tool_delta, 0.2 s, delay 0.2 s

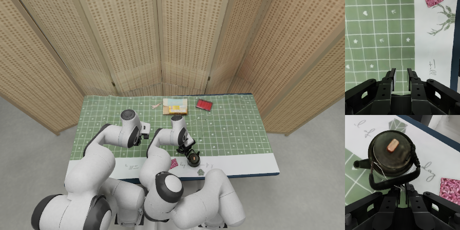R 102 1202 381, 23 91 -35, -83 -1 -56, 8. L -207 1051 416, 0 100 0, -2 0 -100, 20. Camera 1261, 0 87 49, 100 0 0

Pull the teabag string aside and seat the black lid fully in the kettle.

R525501491516502470492 L500500500500500500501
